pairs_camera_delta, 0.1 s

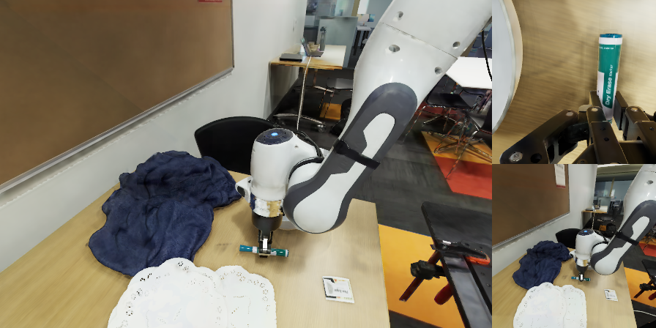R 49 232 640, -1 83 55, -10 55 -83, 17. Camera 566, 1 -83 -56

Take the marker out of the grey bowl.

position x=+1 y=+0 z=+0 rotation rx=-0.1 ry=+0.2 rz=+0.0 grip=-13
